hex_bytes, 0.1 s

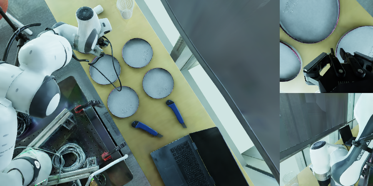R -223 1155 426, -1 100 -2, -93 0 38, 26. Camera 1185, 0 99 14, 100 0 0

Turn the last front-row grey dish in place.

8008008007F37FE803BC0
